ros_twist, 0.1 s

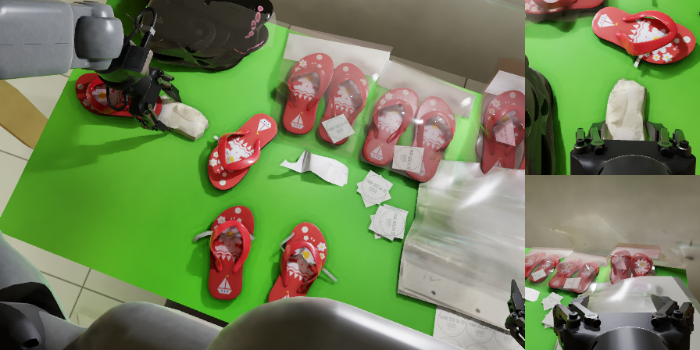R 300 -332 231, 80 22 -56, 26 -97 -1, 89. L 412 322 15, 3 -34 -94, -100 -6 -2, 62. Camera 101 22 1100, 23 9 -97, 35 -94 0

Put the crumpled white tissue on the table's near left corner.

right_twist: {linear: {x: 0.000, y: 0.000, z: 0.000}, angular: {x: 0.00, y: 0.00, z: 0.00}}
right_gripper: {position: 0.089}
left_twist: {linear: {x: 0.037, y: -0.049, z: 0.019}, angular: {x: 0.00, y: 0.00, z: 0.00}}
left_gripper: {position: 0.021}
